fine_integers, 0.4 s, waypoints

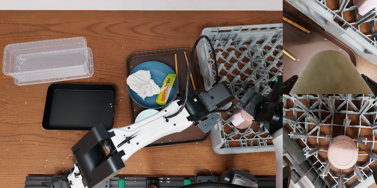R 243 -327 177, 39 -14 -91, -59 -80 -13, 91. L 231 -160 154, 20 -33 -92, -77 -64 6, 65. Camera 26 39 914, 34 0 -94, 0 -100 0
24296,-32672,17656,28973,-9957,6657,9140,23077,-16046,15448,26155,-12151,4861,6507

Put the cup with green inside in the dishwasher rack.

26893,-24879,20705,32636,-13433,12413,9108,26014,-9845,19244,23878,-4560,5020,2415
